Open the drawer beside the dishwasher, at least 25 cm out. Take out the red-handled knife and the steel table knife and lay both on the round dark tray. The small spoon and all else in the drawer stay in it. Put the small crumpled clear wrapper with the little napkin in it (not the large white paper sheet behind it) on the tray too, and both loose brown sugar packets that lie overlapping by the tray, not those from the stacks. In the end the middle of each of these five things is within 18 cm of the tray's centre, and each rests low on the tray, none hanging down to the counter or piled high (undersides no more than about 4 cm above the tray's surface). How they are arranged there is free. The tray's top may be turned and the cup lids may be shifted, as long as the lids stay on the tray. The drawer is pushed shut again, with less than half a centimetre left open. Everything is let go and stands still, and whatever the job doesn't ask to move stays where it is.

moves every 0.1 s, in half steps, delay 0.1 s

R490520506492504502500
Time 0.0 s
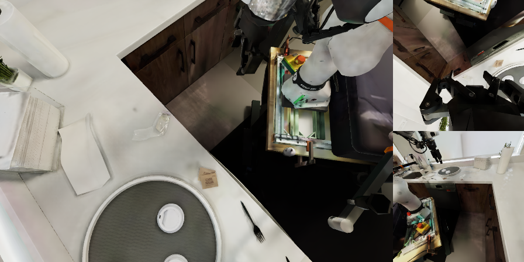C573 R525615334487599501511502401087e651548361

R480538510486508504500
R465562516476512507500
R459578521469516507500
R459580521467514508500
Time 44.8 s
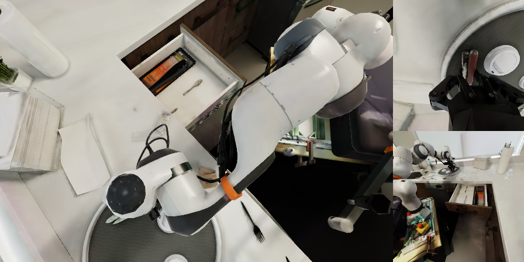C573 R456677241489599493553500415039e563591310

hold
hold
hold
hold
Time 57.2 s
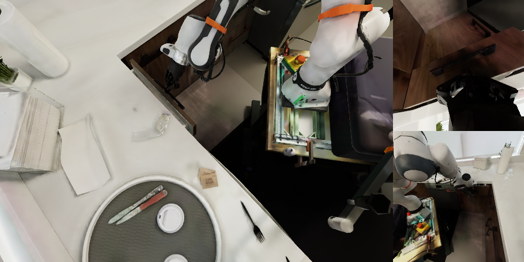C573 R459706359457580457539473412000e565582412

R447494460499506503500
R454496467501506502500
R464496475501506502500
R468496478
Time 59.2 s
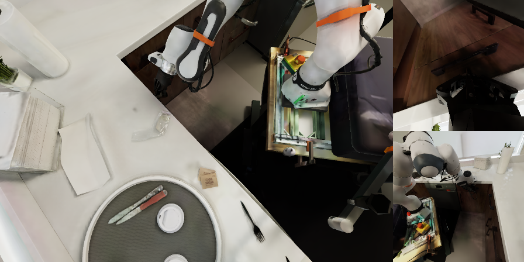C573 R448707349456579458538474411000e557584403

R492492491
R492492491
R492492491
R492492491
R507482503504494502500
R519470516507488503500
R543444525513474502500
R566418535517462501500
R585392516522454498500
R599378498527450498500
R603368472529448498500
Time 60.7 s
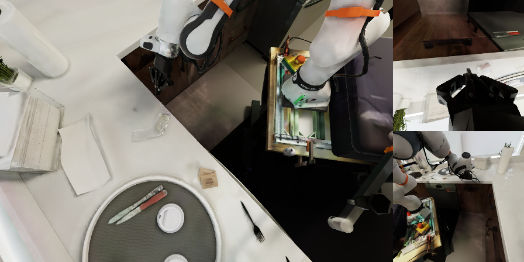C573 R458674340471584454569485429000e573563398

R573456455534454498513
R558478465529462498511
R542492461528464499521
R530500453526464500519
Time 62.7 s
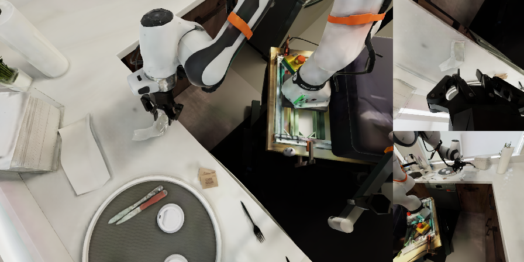C573 R467663307490594468595500469052e571557379

R506514522505500497500
R506514522505500497500
R507512519
R506508513
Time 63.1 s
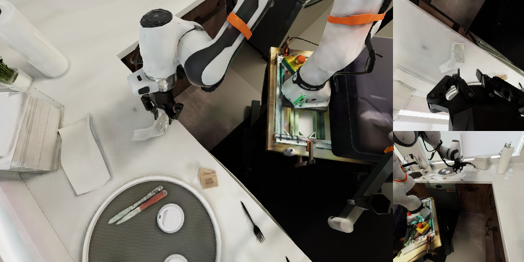C573 R467664308490595470595500469052e571557379

R504504507
R503500505
hold
hold
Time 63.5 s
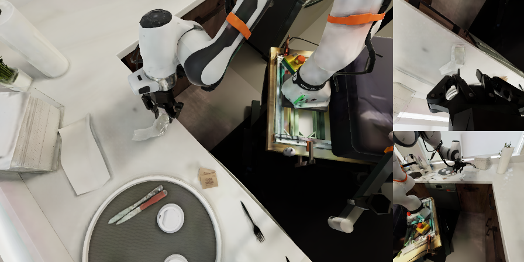C573 R467665310491595471595499469052e571557380

hold
R503500498
R503500498
R503500498
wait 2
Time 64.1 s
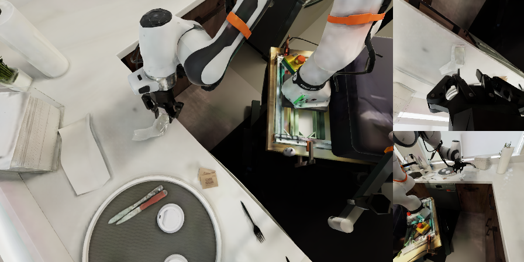C573 R468665310491595470595499469052e571557380

hold
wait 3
R498522501501496502500
R498544501501492502500
R498546501501492502500
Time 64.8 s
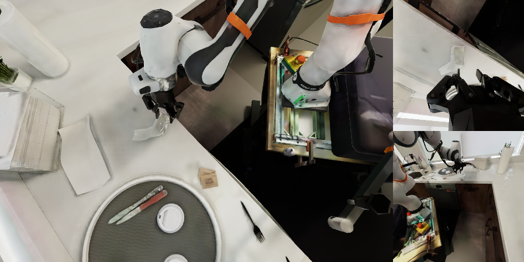C573 R468666310491595471595499470052e571557380

R492552498
R489550493
R488546491
R488542491
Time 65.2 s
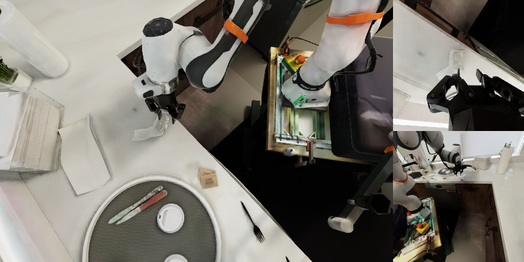C573 R469673311493596472596499472052e568560382

R488532491
R489526493
R489524493
R489526493
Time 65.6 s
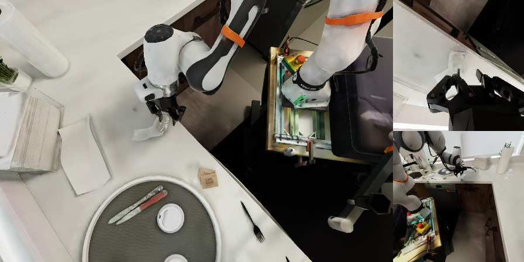C573 R469676311493596471596499473052e566561382

R489528493
R489528493
R489522493498502504460
R489516493498502504460
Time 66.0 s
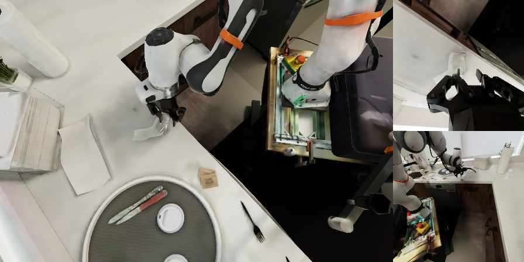C573 R469679311493595471596499473049e565563382

R490512495499502503460
R491510494499502503461
R491508494499502503471
R491506494499500503481
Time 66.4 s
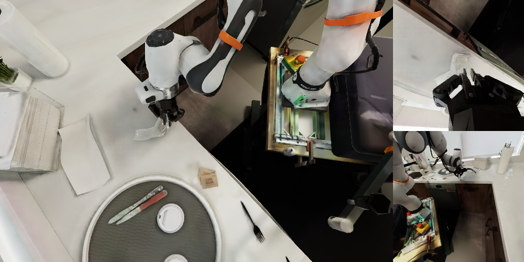C573 R469680311493595471596499473014e564563382

R495504496499500503490
R497504499500500500491
R498504501500500500491
R498502501500500500491
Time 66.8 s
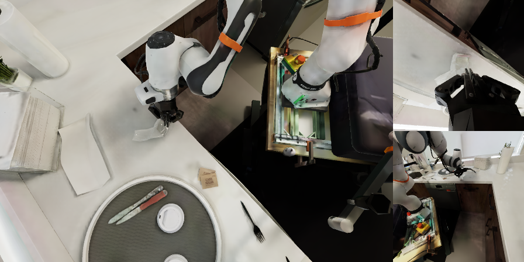C573 R468680310491595470596500473008e564563382

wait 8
R505480501
R512456500497502499491
R519416489494502501491
R529380478491504501491
R529384456492502502491
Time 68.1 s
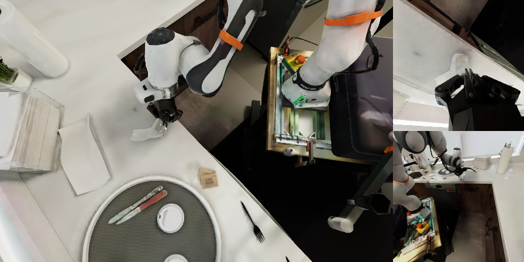C573 R467673307489594466595500470008e565562382

R530408442496500500491
R529434428497500502491
R522460416
R510474409496502500491
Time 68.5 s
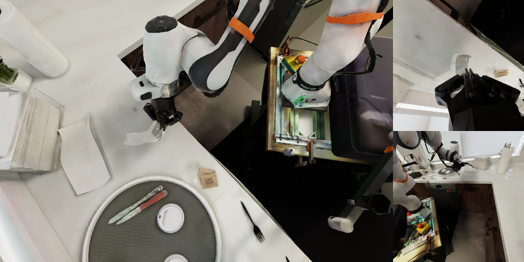C573 R468663299488592463595501470008e569559380

R497480403494502501491
R491482428494502501491
R484486428494504501491
R479488424494504501491
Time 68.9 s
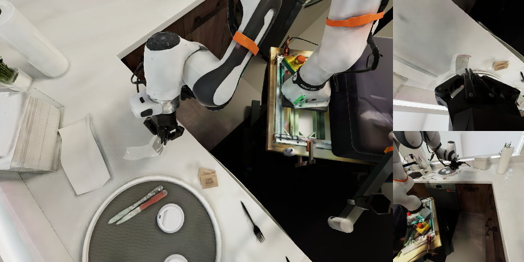C573 R469662286487592462595500470008e566559375

R476488411492504502491
R482488424492502502491
R482488420492502502491
R479486419492502502491
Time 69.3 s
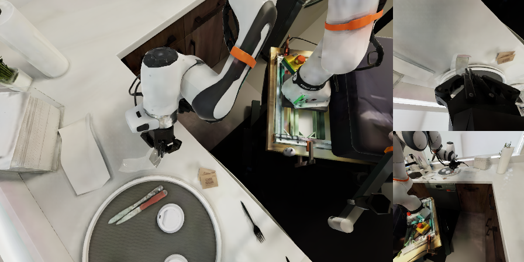C573 R467662274486590459595500468008e562563370

R474486408492502502491
R480486425492502502492
R480486421492502502492
R478486418492502502492
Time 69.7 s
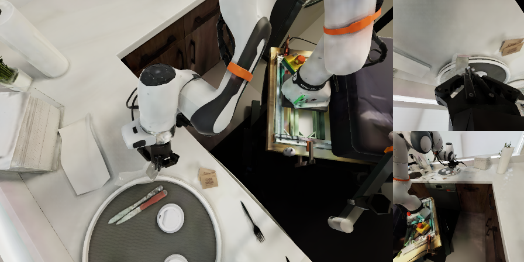C573 R465662263485589457595500467008e557566365

R474486408493504504492
R477484425493502504492
R479486419492502502492
R475484417492504502492
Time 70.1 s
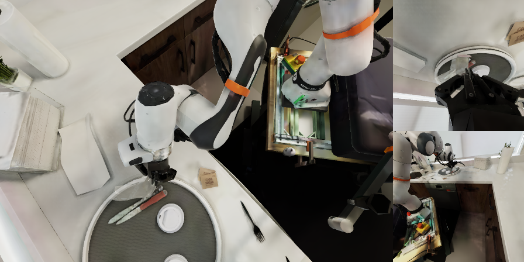C573 R463662253484588455594500467008e554570359

R471484407490504504492
R477484425492502502492
R477484420492502502492
R473484418492504502492
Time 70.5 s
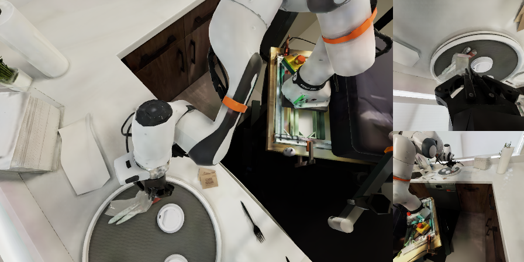C573 R461662240483586453594500466008e551575352

R471484407492504502492
R477484425492504502492
R477486420491502501492
R473484418491504501492
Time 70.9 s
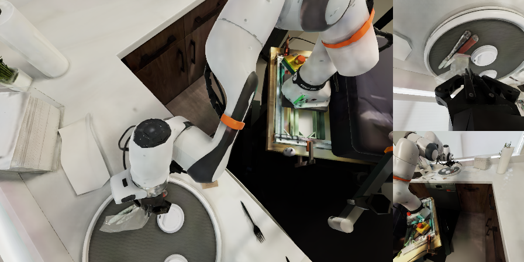C573 R460662229481585451594501465008e549580345

R470484408491504501492e492554430
R474486427494504501492
R476490423493502500492
R479492424493502497492
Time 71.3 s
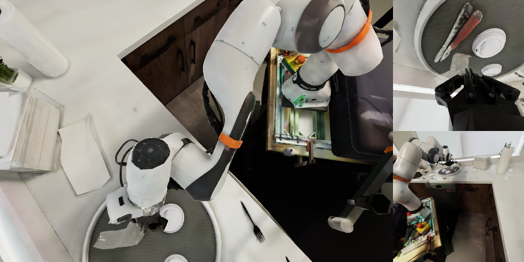C573 R457663218478583449593502464008e548586337

R476494426493504497492
R478494436493504497492
R481504453493502497492
R482512471495502496492
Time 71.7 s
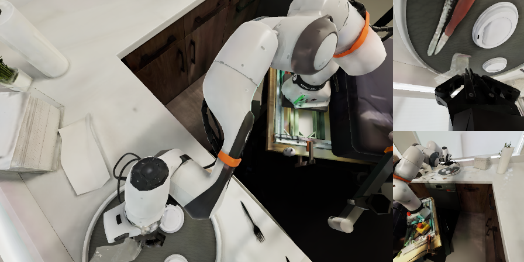C573 R456664207477581447593502464008e548594329

R483514484
R486512492
R489508493
R491498496
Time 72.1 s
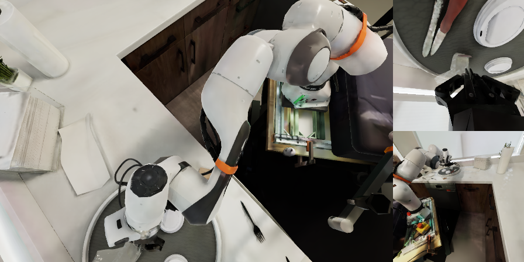C573 R454668205478581446593501463008e547599326

R492496498
R493498500
R493500500
R494500501
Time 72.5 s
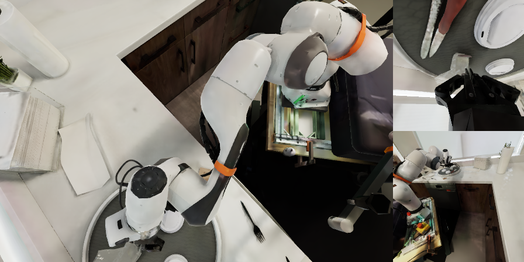C573 R454670204478581446593500462008e547601325

R494498501
R494498501
R495498503
R495498503
R497498502
R497498502
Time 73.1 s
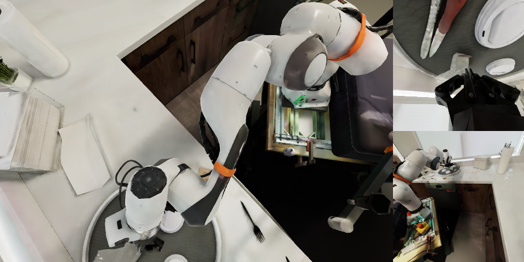C573 R454670204477581446592500462008e547601325

hold
hold
hold
R503498498
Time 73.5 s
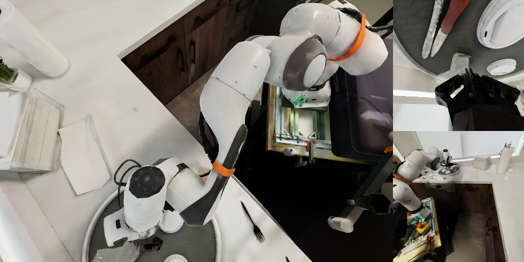C573 R453671205477581446593501462008e547602325

R503498498
R503496498
R503496498
R503498498499500498532
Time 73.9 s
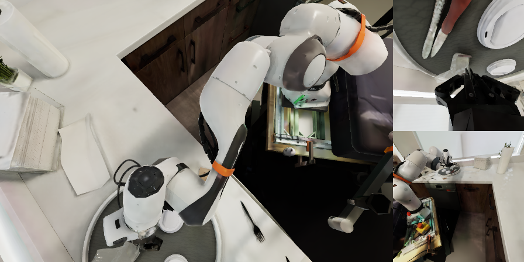C573 R453671205478581446593500463008e547602325

R503498498500500500532
R503498498500500500531
R502496499500500500522
R500496500500500500513
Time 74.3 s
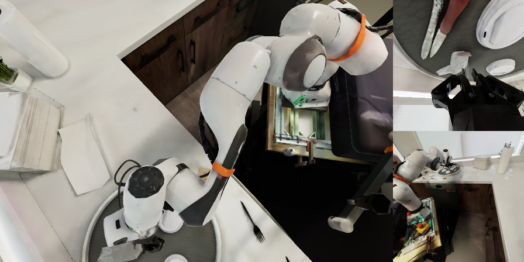C573 R454671204479581446593500463036e547602325

hold
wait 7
R503478505
R505456511
R523442530505504497500
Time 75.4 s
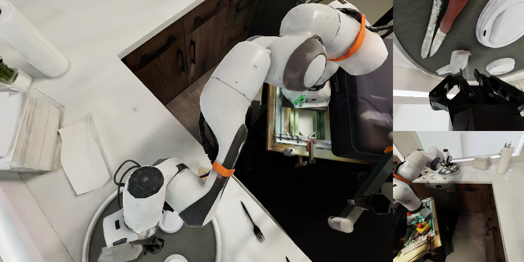C573 R453669204478581445593500463040e548600326

R541438552510508494500
R555450563515510491500
R572470576520512487500
R581490586522514486500
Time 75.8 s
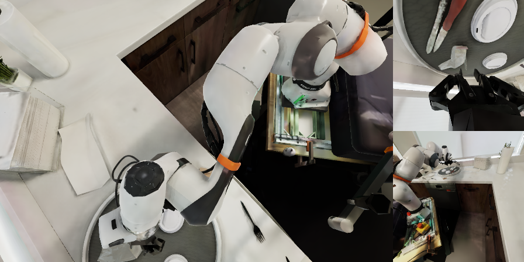C573 R457660208479583449592499461040e549592329

R589502596524516485500
R569508582519514489500
R568510588520516490500
R570508591522516489500
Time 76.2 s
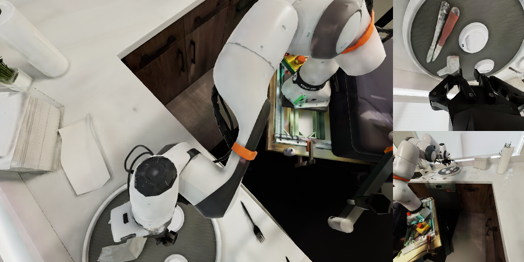C573 R466659215482588456591497458040e552582333

R578508597523518488500
R562504582519516493500
R564502585519518493500
R567502590521518492500
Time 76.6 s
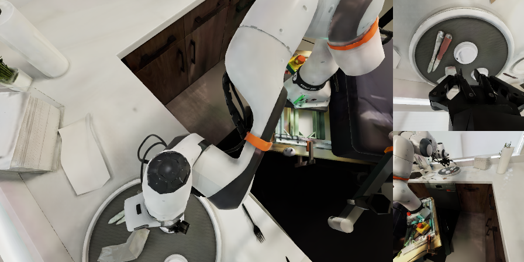C573 R475660224486593465588496453040e557573338

R576504597524520490500
R558502579519516493500
R559504581517516494509
R563510584519518493509
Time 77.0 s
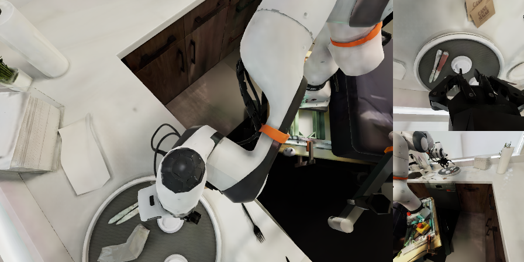C573 R483660232489596473586496449041e562566340

R571518593521520492507
R556512576517516494500
R557516578517516494519
R557520582519518493519
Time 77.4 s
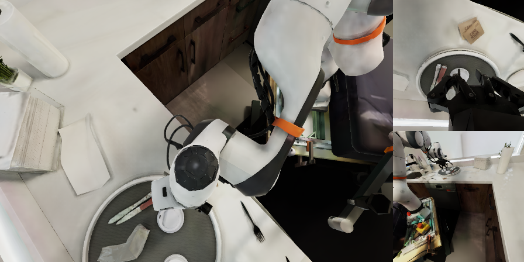C573 R491663240493598482583496445050e567561342

R561526585519520493517
R548520571516518495507
R544516564514516496514
R539514560512514497514
